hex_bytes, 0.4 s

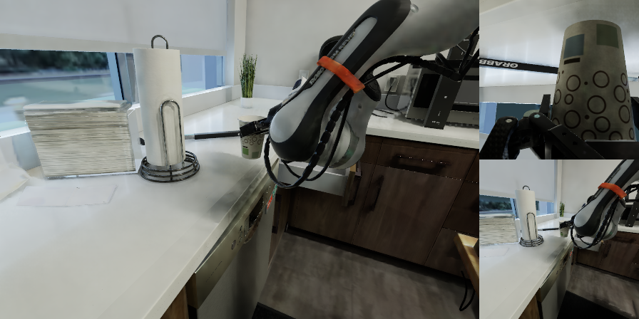R 43 198 650, -51 48 71, -81 2 -59, 77. Camera 309, 1 40 92, 100 -3 0

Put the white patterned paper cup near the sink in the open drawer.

695338A81AB780B98D162
